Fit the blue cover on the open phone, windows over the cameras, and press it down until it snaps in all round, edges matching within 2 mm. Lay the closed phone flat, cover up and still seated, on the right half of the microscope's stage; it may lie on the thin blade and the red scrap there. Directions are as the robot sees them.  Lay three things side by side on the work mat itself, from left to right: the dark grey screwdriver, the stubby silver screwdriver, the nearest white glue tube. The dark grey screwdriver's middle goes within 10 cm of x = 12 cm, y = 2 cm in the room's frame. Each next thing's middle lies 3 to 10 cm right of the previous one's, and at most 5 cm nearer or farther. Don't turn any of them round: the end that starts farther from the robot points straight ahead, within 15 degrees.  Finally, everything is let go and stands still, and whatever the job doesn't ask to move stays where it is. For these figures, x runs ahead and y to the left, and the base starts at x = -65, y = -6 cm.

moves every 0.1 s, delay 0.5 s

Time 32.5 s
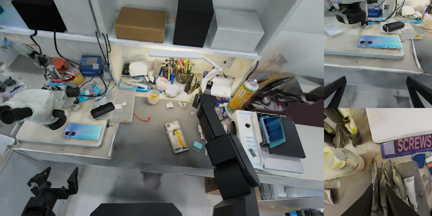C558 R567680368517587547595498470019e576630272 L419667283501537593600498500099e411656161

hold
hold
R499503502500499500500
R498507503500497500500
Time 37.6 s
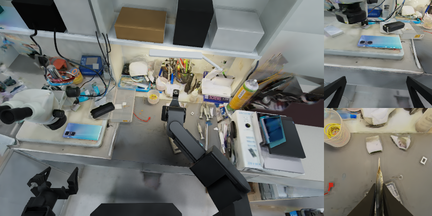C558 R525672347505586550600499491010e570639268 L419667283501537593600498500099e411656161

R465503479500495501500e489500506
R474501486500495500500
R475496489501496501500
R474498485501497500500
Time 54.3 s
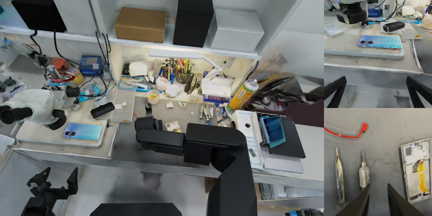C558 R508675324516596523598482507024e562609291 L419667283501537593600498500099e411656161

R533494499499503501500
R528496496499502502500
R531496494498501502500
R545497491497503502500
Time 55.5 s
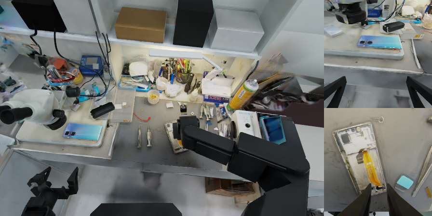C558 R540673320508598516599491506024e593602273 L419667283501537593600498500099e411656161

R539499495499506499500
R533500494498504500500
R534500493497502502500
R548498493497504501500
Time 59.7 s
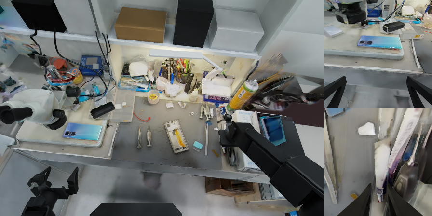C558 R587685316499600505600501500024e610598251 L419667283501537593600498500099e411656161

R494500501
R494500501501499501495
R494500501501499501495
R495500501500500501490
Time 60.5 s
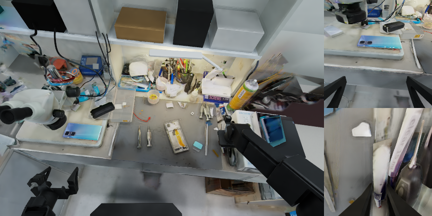C558 R587687316502600505600499495020e609599252 L419667283501537593600498500099e411656161

R495500500500499500495
R496500500500499500505
R496500500
R496500500
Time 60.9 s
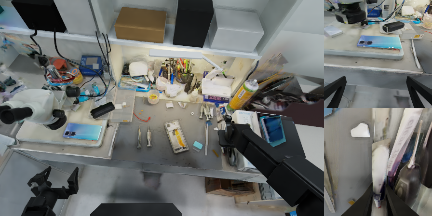C558 R587687316501600506600499495018e610599251 L419667283501537593600498499099e411656161

R496500500
R496500500
R497500500
R497500500
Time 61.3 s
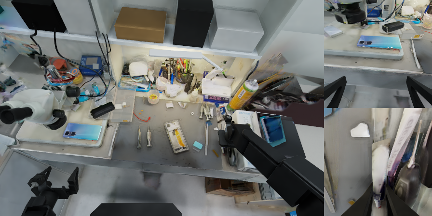C558 R587687316502600506600499495019e610599251 L420667283502537593600498499099e411656161

R497500500
R497500500
R497500500
R497500500
R497500500
R497500500
R497489500
R497478499
R497466501
R504459504
R505464508503504498500
R499472506503505497500
R499481505503503498500
R492487508503502498500
R485492509502503498500
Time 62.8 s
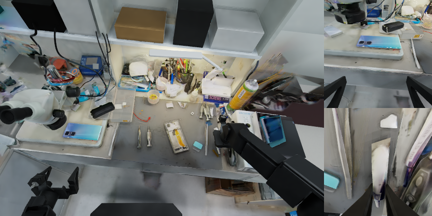C558 R578681315498600503600502502019e610598251 L419667283501537593600498499099e411656161

R474493511
R490493509503501499500
R493493508503501498500
R491493509502504497500
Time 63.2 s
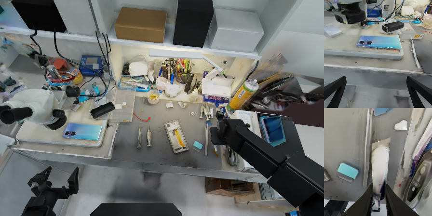C558 R573676314500600503600500499019e609597253 L419667283501537593600498499099e411656161

R477494510502501498500
R488493510
R492494509502502499500
R491495511502504498500
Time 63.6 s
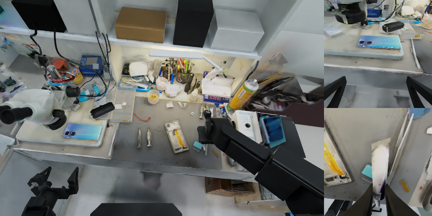C558 R561676315499600504600501502019e604600259 L419667283501537593600498499099e411656161

R478495512502502498500
R488494511502502498500
R492494511503502498500
R491495512503504497500
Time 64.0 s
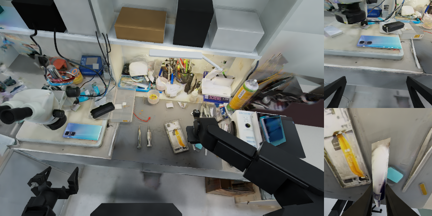C558 R549676315498600503600502504019e599603265 L419667283501537593600498500099e411656161

R477495512502501498500
R473495513
R477495514503502498500
R480497514502503498500
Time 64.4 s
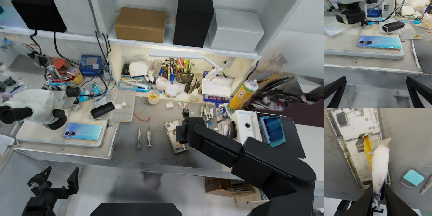C558 R538677316499600504600501505019e593606272 L419667283501537593600498500099e411656161

R495496514502503498500
R500501516503504498500
R503504517503506497500
R497507514501505497500e487498509
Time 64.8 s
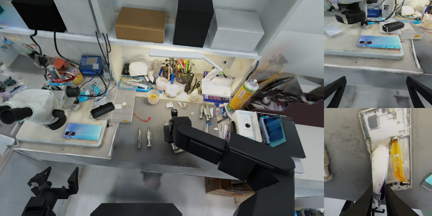C558 R522677316498600504600502508019e584609278 L419667283501537593600498499099e411656161

R503505512501504497500e493494507
R513506512501505497500
R517505517503506497500
R515507514502506497500
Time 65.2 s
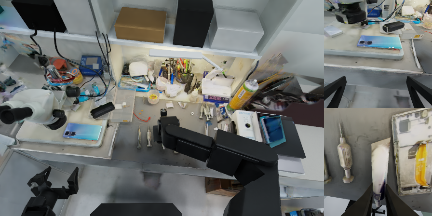C558 R512679317497600504599503510019e577611283 L419667283501537593600498500099e411656161

R513507511501505498500
R514509509500505498500
R517509510500506497500
R516508511501506497500
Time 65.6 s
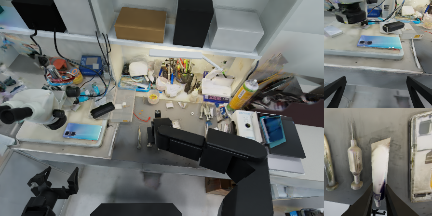C558 R510681317498600505599502511019e573613284 L419667283501537593600498500099e411656161

R516508511501505498500
R517506510501505498500
R519503511501506497500
R518500511501505497500
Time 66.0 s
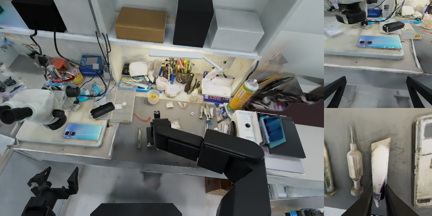C558 R508685317498600504599502511019e572614284 L419667283501537593600498500099e411656161

R518500511501505497514
R517499512501506498514
R517499513502505498509
R515499510501504498500
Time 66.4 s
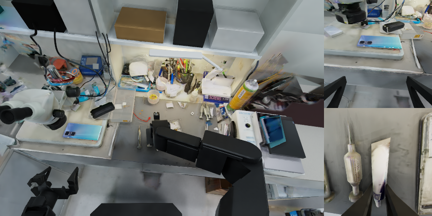C558 R508686317497600504599502511019e571616284 L419667283501537593600498500099e411656161

R511499506501503498500
R509499505
R507499503
R506498503
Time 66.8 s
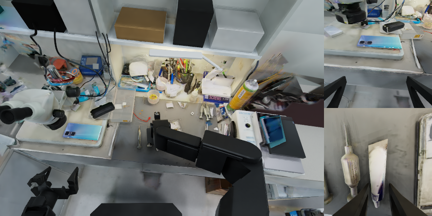C558 R509687318498600504600501509031e571616284 L419667283501537593600498500099e411656161

R504498502
R502498502
hold
hold
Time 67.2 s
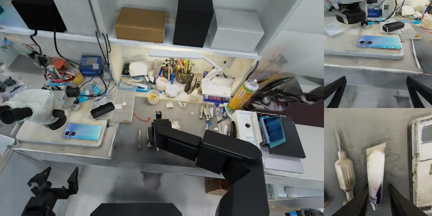C558 R511687319499600505600500508031e571615284 L419667283501537593600498500099e411656161

R500490500
R500481500
R498471500
R496468496
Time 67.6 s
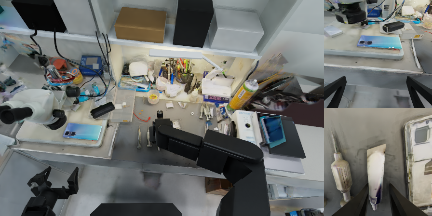C558 R512687319500600505600500507031e572615284 L419667283501537593600498500099e411656161

R495466489
R496464484
R496470484500497501500
R496477486500497501500
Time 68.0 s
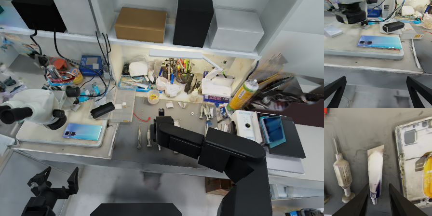C558 R513680321501600506600499505031e573611285 L419667283501537593600498500099e411656161

R497491488
R497498492e500493502
R498502494e500495501
R499499497
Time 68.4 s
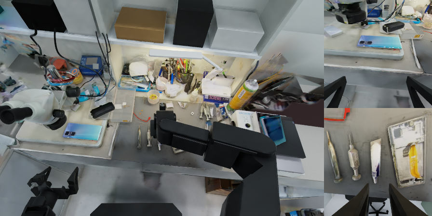C558 R513666318500600507600499505031e575604286 L419667283501537593600498500099e411656161

R498500497
R498500497
R499501497
R499501498
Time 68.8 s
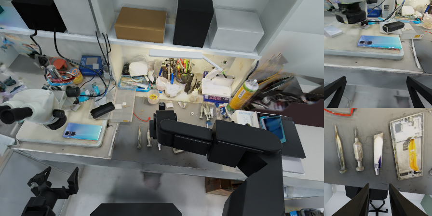C558 R512664315500600506600500506031e576600287 L419667283501537593600498500099e411656161

hold
hold
hold
hold
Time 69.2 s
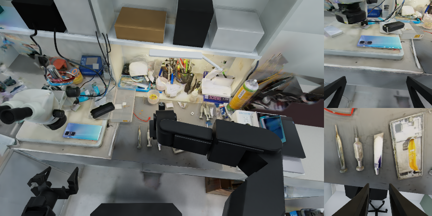C558 R512664315500600506600500506031e576600287 L419667283501537593600498500099e411656161

hold
hold
hold
hold
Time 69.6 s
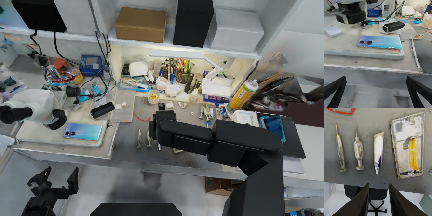C558 R512664315500600506600500506031e576600287 L419667283501537593600498500099e411656161

hold
hold
hold
hold
